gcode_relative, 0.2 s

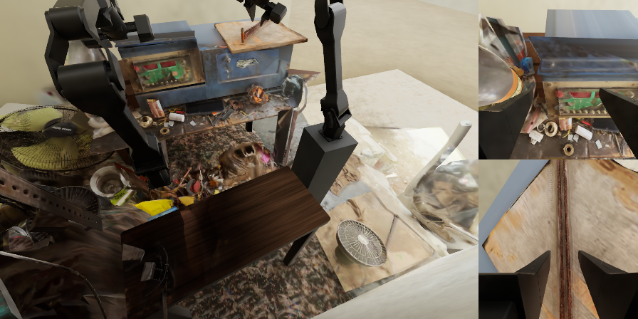R 419 -169 355, 49 -9 -87, -69 -65 -32, 35. L 354 308 357, 77 -1 -64, 0 -100 1, 86. Camera -417 186 592, 62 -20 -76, -32 -95 -1

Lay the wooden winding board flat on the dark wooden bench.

T1 G91 G1 X1.0 Y0.7 Z-3.9 A-0.6 B0.5 C0.1 S36.5
T2 G91 G1 X0.0 Y0.0 Z0.0 A0.0 B0.0 C0.0 S86.0
